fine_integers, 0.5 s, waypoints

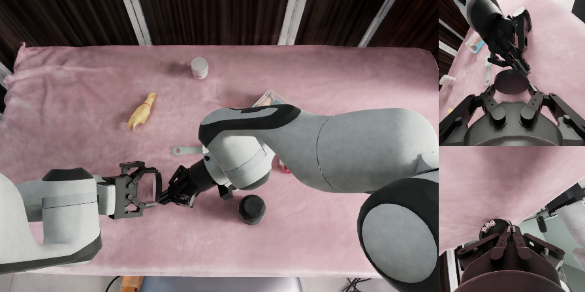R 421 115 59, -33 84 -44, -92 -18 34, 4. L 456 152 43, 27 -67 -69, -90 8 -43, 79. Camera 224 -40 862, 39 1 -92, -3 -100 -2
42068,11498,5868,-16550,16760,13539,399,45561,15183,4264,16636,-21396,11090,7913

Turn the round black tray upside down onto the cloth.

42511,12245,8262,-14930,14278,15306,0,45859,16005,7620,18026,-23213,8572,3938
